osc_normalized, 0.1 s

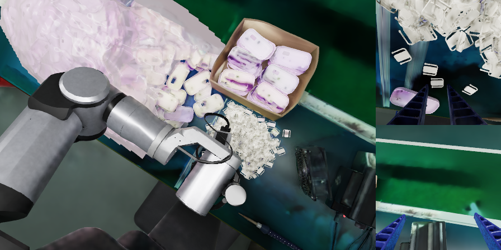R 442 -322 244, 80 20 -57, 26 -97 2, 103. L 175 20 20, -12 -5 -99, 38 -93 0, 31. Camera 318 46 754, -10 17 -98, 57 -80 -19

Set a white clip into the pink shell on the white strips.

[0.000, 0.000, 0.000, 0.000, 0.000, 0.000, -1.00, 0.002, 0.000, -0.010, 0.000, 0.000, 0.000, 0.40]
